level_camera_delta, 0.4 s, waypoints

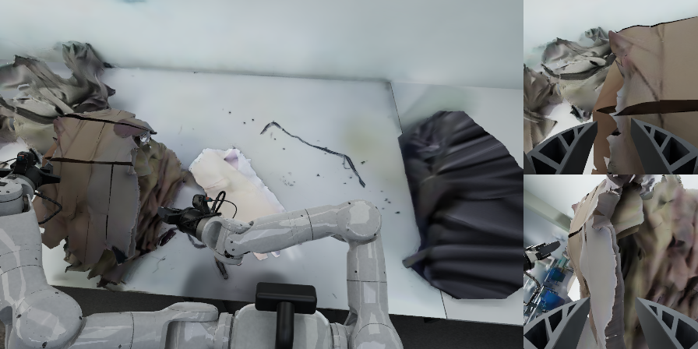R -273 809 423, -83 28 49, 48 80 36, 40. L -649 749 548, -27 50 82, 93 35 9, 39. Camera 1141, 1 82 57, 100 -1 0

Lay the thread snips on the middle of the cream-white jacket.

R570710450503487426501 L500500499500500501501
